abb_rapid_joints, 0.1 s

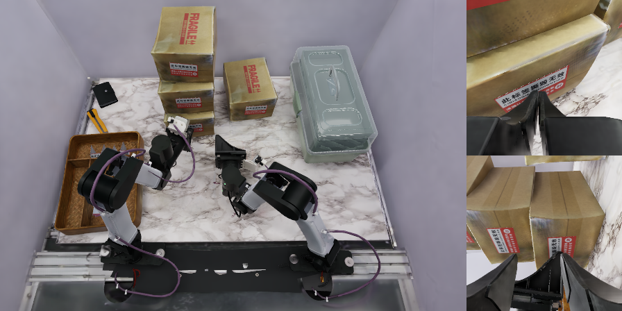R joints 56 124 48 77 53 90, 366 39 109, 100 5 -1, -1 1 -100, 49. L joints -20 105 31 67 1 0, 425 156 87, 93 -34 -12, -35 -94 0, 0. Camera -133 -19 982, 46 1 -89, 4 -100 1
T_ROB_R: MoveAbsJ [56.4,124.0,48.1,76.8,53.1,90.0], vmax, fine, tool0;
T_ROB_R: g_MoveTo 48.8;
T_ROB_L: MoveAbsJ [-19.5,104.7,31.2,67.4,0.8,0.3], vmax, fine, tool0;
T_ROB_L: g_MoveTo 0.0;

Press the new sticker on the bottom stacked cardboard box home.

T_ROB_R: g_MoveTo 49.7;
T_ROB_L: MoveAbsJ [-19.0,105.7,32.0,66.7,1.3,0.5], vmax, fine, tool0;
